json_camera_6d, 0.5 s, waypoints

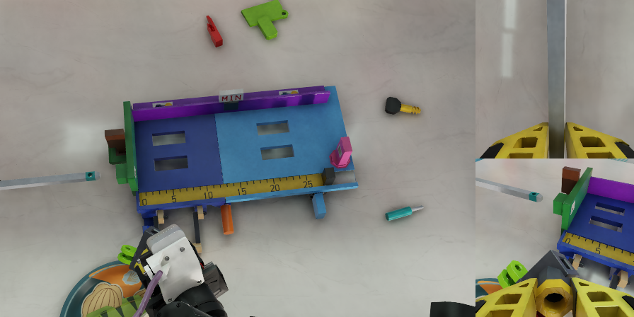R -103 123 775, -50 -56 66, 84 -49 23, 22. L -423 45 818, 22 24 95, 12 95 -27, 11. Camera 859, 4 -41 -91
{"right": {"position": [-0.103, 0.123, 0.775], "rotation": [-0.196, -0.674, -0.712, 0.844, -0.486, 0.228], "gripper": 0.022}, "left": {"position": [-0.423, 0.045, 0.818], "rotation": [0.969, -0.170, -0.178, 0.117, 0.955, -0.273], "gripper": 0.011}}

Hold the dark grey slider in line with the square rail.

{"right": {"position": [-0.105, 0.121, 0.772], "rotation": [-0.174, -0.672, -0.720, 0.844, -0.479, 0.242], "gripper": 0.000}, "left": {"position": [-0.423, 0.045, 0.818], "rotation": [0.969, -0.170, -0.177, 0.117, 0.955, -0.273], "gripper": 0.000}}
